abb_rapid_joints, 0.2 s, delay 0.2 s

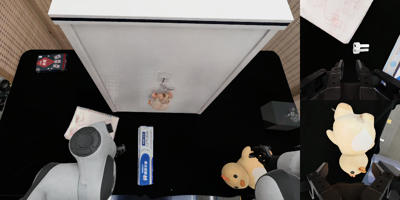R joints -10 -13 -9 -154 -3 141 6, 381 -381 160, 1 0 -100, -92 -38 -1, 85. L joints 80 -17 -102 -152 -33 150 -61, 393 143 73, -2 2 -100, 39 -92 -3, 26. Camera 351 -9 800, 37 2 -93, 8 -100 1
T_ROB_R: MoveAbsJ [-10.1,-13.1,-9.4,-154.2,-3.1,141.3,5.7], vmax, fine, tool0;
T_ROB_R: g_MoveTo 84.8;
T_ROB_L: MoveAbsJ [80.0,-16.6,-101.6,-152.3,-32.6,150.2,-60.9], vmax, fine, tool0;
T_ROB_L: g_MoveTo 25.6;

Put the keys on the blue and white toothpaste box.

T_ROB_R: g_MoveTo 84.7;
T_ROB_L: MoveAbsJ [81.4,-15.6,-102.8,-151.3,-33.0,150.9,-61.0], vmax, fine, tool0;
T_ROB_L: g_MoveTo 25.8;
